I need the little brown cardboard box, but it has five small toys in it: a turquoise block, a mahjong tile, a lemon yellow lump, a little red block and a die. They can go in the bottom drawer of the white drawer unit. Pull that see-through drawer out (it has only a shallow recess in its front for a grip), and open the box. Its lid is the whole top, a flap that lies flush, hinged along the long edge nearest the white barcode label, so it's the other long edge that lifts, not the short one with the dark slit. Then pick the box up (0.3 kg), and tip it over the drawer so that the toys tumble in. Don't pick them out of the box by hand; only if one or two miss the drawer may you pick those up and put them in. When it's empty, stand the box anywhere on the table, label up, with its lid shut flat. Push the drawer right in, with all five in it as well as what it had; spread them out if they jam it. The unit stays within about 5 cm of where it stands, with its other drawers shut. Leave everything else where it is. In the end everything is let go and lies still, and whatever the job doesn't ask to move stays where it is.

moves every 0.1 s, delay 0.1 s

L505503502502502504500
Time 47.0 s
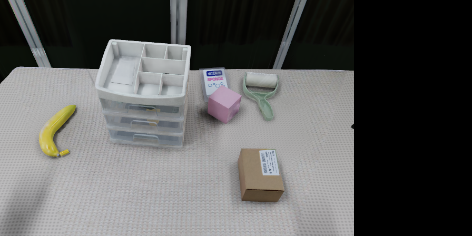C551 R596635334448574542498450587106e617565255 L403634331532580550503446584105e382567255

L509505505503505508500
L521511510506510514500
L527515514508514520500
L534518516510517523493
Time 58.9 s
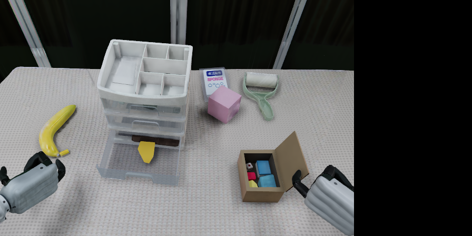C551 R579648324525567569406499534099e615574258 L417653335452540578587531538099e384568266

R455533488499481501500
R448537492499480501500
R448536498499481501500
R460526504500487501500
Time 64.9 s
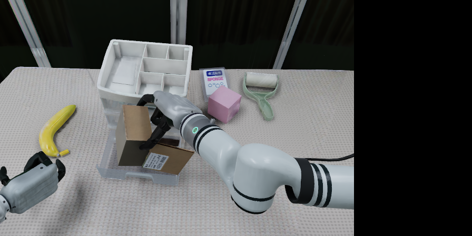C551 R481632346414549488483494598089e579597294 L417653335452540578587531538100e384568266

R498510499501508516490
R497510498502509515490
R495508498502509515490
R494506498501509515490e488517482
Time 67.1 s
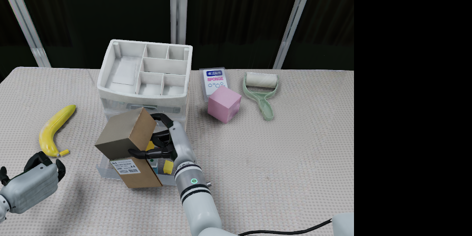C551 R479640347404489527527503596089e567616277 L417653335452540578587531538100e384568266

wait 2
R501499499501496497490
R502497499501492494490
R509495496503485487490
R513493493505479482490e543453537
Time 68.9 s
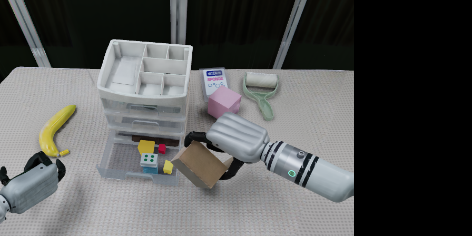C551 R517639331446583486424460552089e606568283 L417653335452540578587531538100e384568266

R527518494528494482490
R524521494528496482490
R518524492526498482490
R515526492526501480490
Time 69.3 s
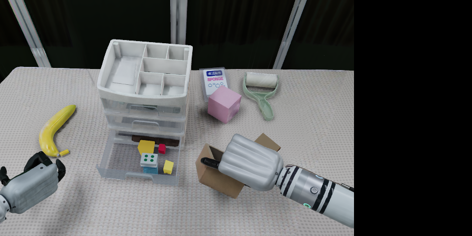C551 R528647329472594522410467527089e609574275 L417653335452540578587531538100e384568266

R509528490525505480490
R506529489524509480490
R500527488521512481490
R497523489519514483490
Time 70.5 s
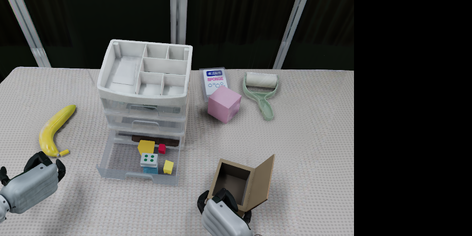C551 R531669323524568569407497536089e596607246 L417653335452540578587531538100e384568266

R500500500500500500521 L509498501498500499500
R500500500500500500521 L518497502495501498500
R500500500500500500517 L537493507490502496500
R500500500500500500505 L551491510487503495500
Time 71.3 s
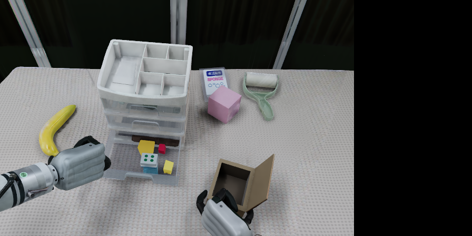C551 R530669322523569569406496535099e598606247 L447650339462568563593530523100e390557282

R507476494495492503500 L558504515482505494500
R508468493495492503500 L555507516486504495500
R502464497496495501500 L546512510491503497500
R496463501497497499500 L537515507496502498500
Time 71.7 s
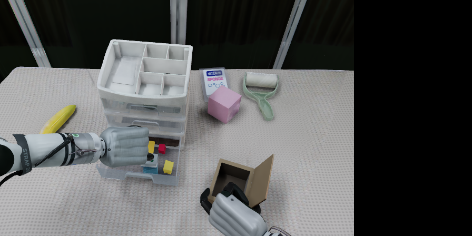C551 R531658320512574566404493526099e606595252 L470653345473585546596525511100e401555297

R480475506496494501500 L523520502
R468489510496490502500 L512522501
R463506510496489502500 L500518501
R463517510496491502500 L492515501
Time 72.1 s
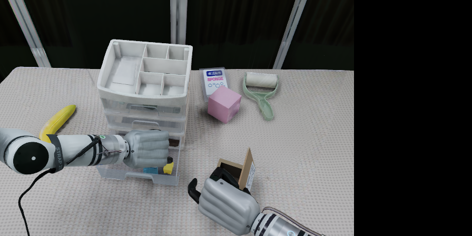C551 R522649323504578562402491516099e609590258 L479660346474586544597524509100e407561303

R473525507497494501500 L484508503
R482526505498496501500 L482501504
R491520501 L478498505
R495512500 L476498506
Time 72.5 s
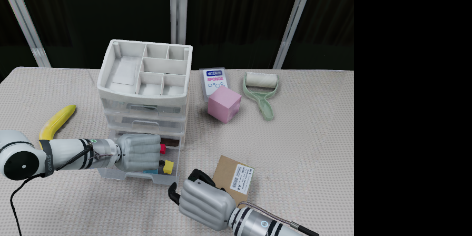C551 R512659325498581559401491509099e603596268 L473663346475587542597523509100e403565299

R498506500 L473500506
R499502500 L471503505
R500502499 L471498504
R500502499 L471492503
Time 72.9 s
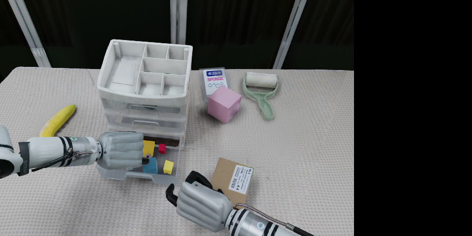C551 R511661326497580560401490509099e601597269 L463663347475587543597523510100e401560298

R501503499 L471482500502500502500
R501503499 L470475497503500502500
R500502499 L464473489507499503500
R500502499 L456476484512498505500
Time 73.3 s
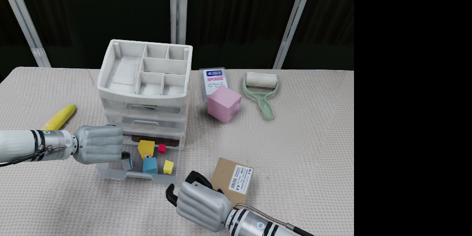C551 R511661326497580560401490509099e601597269 L451655347473584547596525510100e398552293

R501502499 L456481479514495505500
R501502499 L458484478515495504500
R501502499 L471490482509496502500
R501502499 L483493490506498501500
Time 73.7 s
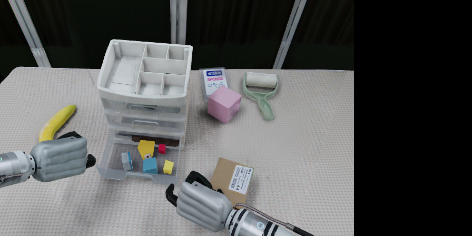C551 R511661326497580560401490509099e601597269 L434649339464571560593530520100e388549277

R500502499 L494496497503499500500
R500502499 L497499499
R501502499
hold
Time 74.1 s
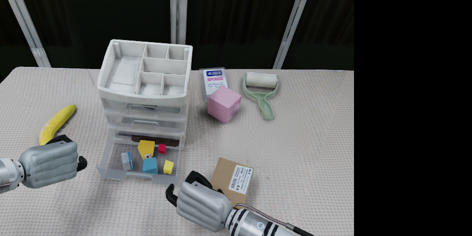C551 R511661326497580560401490509099e601598268 L431648337463569562593530522100e386549273

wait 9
R498500501503500495500
R496498502507499490500
R485497509512499483500
R475496517517498478500
R475506516512499484500
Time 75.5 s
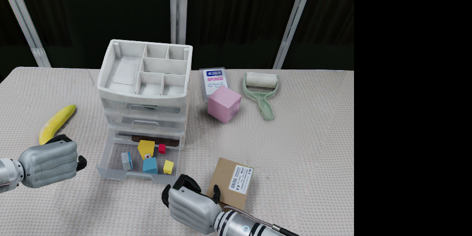C551 R507661328512569572401512505099e598603263 L431647337463569563593530522100e386549273

R482516516508500490500
R491511521505501495500
R497500526e494501522
R503494537
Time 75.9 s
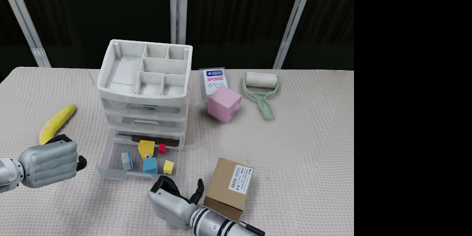C551 R501667334520561577403525505099e588613257 L431647337463569563593530522101e386549273

R506493545
R507491551504500499500
R505491552504500499500
R504491547504500500500
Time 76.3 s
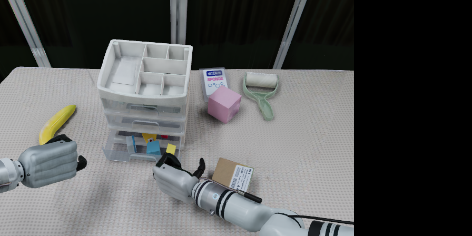C551 R503668350521562576403525506099e587607275 L431647337463569563593530522101e386549273

R502490541504499500500
R500490529505499500500
R499490521504499500500
R498493510
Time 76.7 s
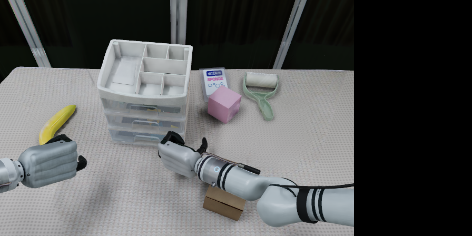C551 R505668363521561577404525507099e583600289 L431647337463569563593530522101e386549273

R498492506503499501500
R498492503503500501500
R498492503
R498493503
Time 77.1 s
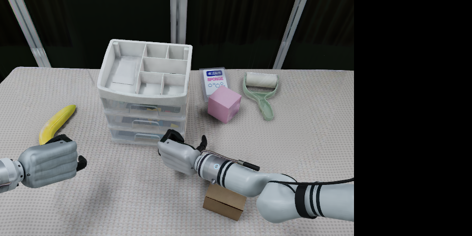C551 R505667365521560577404526506099e582599290 L431647337463569563593530522101e386549273

R498494503
R499494503
R499496502
R499497501
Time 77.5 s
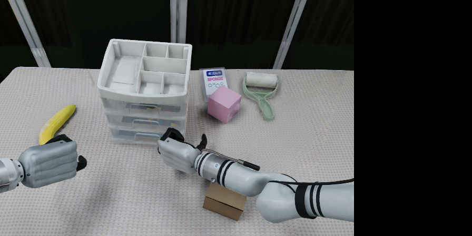C551 R505666365521559578403525507099e582599290 L431647337463569563593530522101e386549273

hold
hold
hold
hold
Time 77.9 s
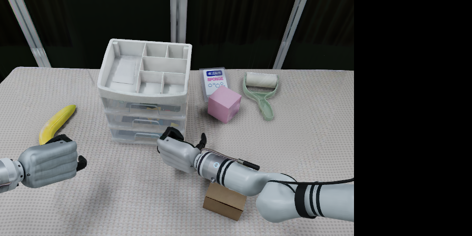C551 R504666365521559578403525507099e583599290 L431647337463569563593530522101e386549273

R502497490
R503493480
R519489472498498500500
R533482470498495500500
R545475477500493499500
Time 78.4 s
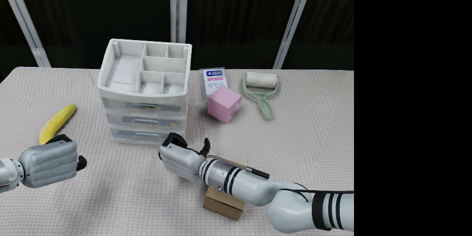C551 R508660357517559579403524504099e590596285 L431647337463569563593530522101e386549273

R548471482500492499500
R548467487501492498500
R545466489501493498500
R532475492501495499500
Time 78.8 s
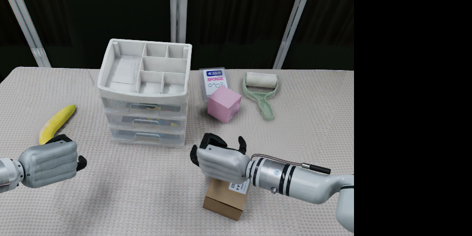C551 R527648350509560580403524494099e603575285 L431647337463569563593530522101e386549273

R522484495501496499500
R510494496
R504499499
R500502499
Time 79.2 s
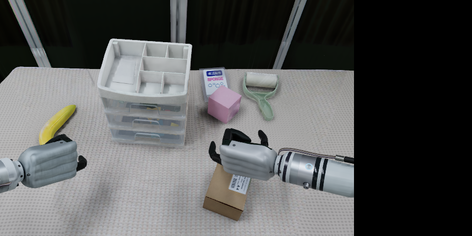C551 R534642348506559581404524490099e606565284 L431647337463569563593530522101e386549273

R501502499
R501502499
R501502499
hold
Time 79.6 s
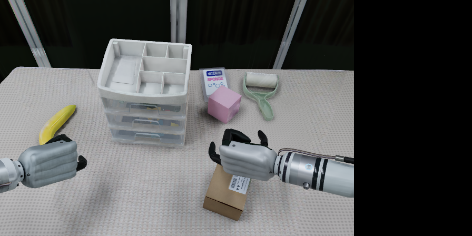C551 R534642348506559581404524489099e606565284 L431647337463569563593530522101e386549273

hold
hold
hold
hold
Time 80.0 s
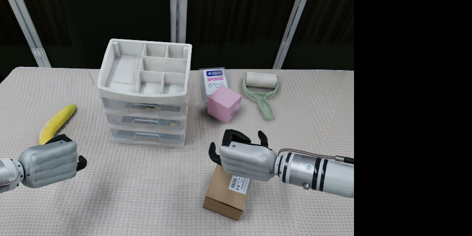C551 R534642348506559581404525489099e606565284 L431647337463569563593530522101e386549273

hold
hold
hold
hold
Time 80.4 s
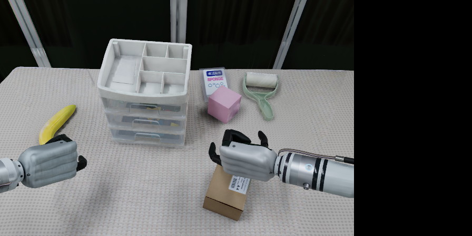C551 R534642348506559581404525489099e606565284 L431647337463569563593530522101e386549273

done
